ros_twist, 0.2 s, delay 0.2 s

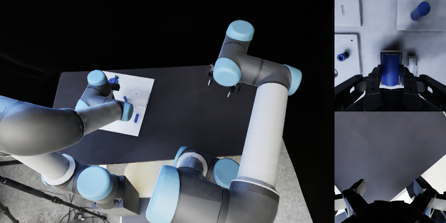R 323 -254 313, 0 0 -100, -69 -73 0, 85. L 399 251 44, 0 0 -100, -25 -97 0, 31. Camera -166 -8 1007, 49 -3 -87, -6 -100 0

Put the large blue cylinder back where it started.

right_twist: {linear: {x: 0.000, y: 0.000, z: 0.000}, angular: {x: 0.00, y: 0.00, z: 0.00}}
right_gripper: {position: 0.085}
left_twist: {linear: {x: 0.002, y: 0.000, z: 0.035}, angular: {x: 0.00, y: 0.00, z: 0.00}}
left_gripper: {position: 0.000}
